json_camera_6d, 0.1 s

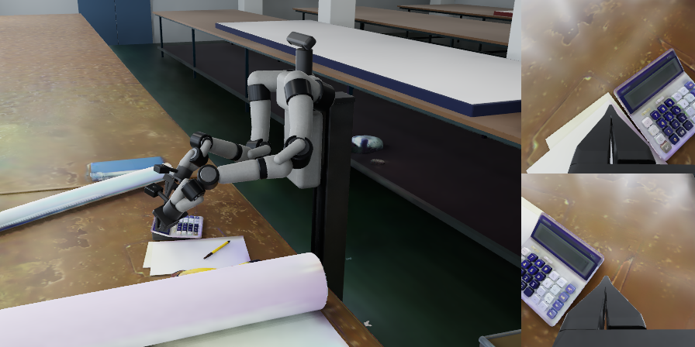R -324 99 1959, -48 87 -10, -64 -27 72, 0. L -318 169 1756, -55 59 59, 53 -29 79, 0. Base. Camera 823, 0 -94 -34
{"right": {"position": [-0.324, 0.099, 1.959], "rotation": [-0.599, -0.407, -0.690, -0.642, -0.271, 0.717], "gripper": 0.000}, "left": {"position": [-0.318, 0.169, 1.756], "rotation": [-0.639, -0.755, 0.150, 0.535, -0.295, 0.792], "gripper": 0.000}, "base": [0.000, 0.000, 0.000]}

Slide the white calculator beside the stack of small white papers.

{"right": {"position": [-0.327, 0.100, 1.956], "rotation": [-0.590, -0.420, -0.690, -0.643, -0.273, 0.716], "gripper": 0.000}, "left": {"position": [-0.320, 0.172, 1.756], "rotation": [-0.634, -0.758, 0.157, 0.539, -0.287, 0.792], "gripper": 0.000}, "base": [0.000, 0.000, 0.000]}
